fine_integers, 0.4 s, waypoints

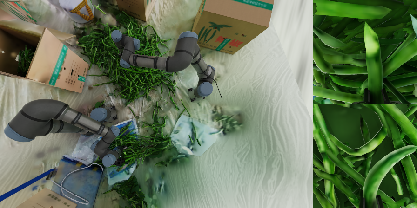R 485 132 106, 0 0 -100, 6 -100 0, 15. L -328 364 79, 1 0 -100, -5 100 0, 16. Camera -101 -13 1154, 8 -2 -100, -23 -97 0
48477,13224,10619,31368,995,-31,1531,-32774,36442,7937,-730,31341,75,1583

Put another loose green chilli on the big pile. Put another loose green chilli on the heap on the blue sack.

49309,14903,6655,31390,787,-17,1475,-32969,36966,4526,-770,31354,80,1513
